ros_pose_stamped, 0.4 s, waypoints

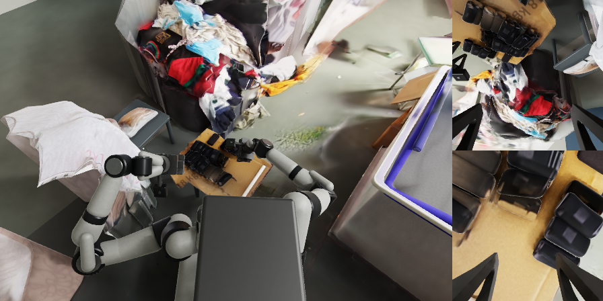R 498 -18 101, 14 39 -91, 99 -4 13, 59. L 272 246 371, 56 -2 -83, 0 100 -3, 89. Camera -198 22 1186, 55 2 -83, 6 -100 2
right_pose: {position: {x: 0.4978, y: -0.0175, z: 0.1013}, orientation: {x: -0.694, y: -0.688, z: -0.191, w: 0.093}}
right_gripper: {position: 0.0589}
left_pose: {position: {x: 0.2723, y: 0.2465, z: 0.3707}, orientation: {x: -0.006, y: 0.955, z: -0.014, w: 0.295}}
left_gripper: {position: 0.0894}

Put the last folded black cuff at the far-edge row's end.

right_pose: {position: {x: 0.4525, y: 0.0306, z: 0.1051}, orientation: {x: -0.518, y: -0.844, z: -0.133, w: 0.048}}
right_gripper: {position: 0.0604}
left_gripper: {position: 0.0893}
